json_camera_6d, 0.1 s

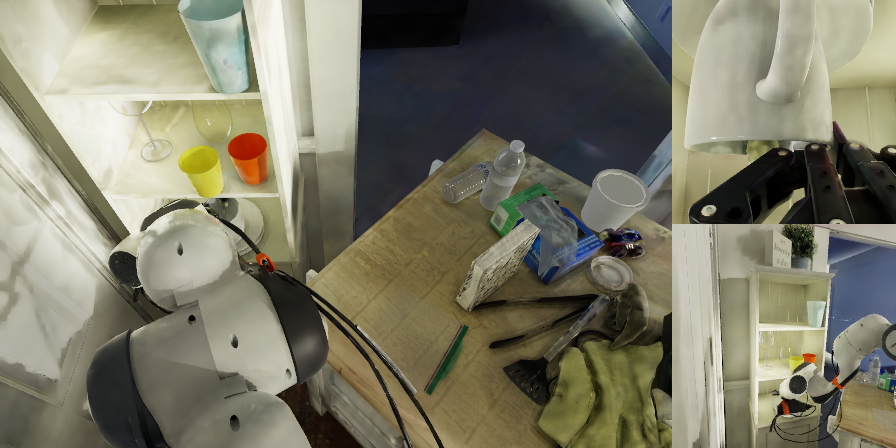R -316 -37 1028, 9 -32 94, -100 -5 8, 10. Camera 922, 0 -59 -81
{"arm": {"position": [-0.316, -0.037, 1.028], "rotation": [-0.021, 0.945, 0.325, -0.996, -0.049, 0.078], "gripper": 0.010}}

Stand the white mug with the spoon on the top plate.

{"arm": {"position": [-0.317, -0.039, 1.025], "rotation": [-0.021, 0.943, 0.331, -0.996, -0.050, 0.079], "gripper": 0.027}}
